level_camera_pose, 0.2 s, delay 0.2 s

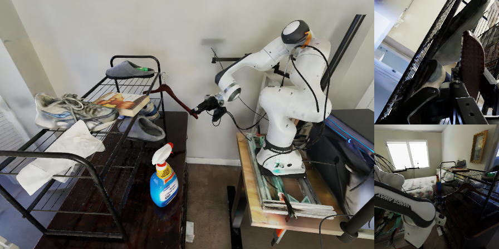R 30 532 855, -78 1 -63, 35 -83 -45, 21. Camera 682, 0 59 81, 100 0 0
R508633464422501437535417455021

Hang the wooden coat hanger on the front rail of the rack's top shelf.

R502636462419492442538417460000
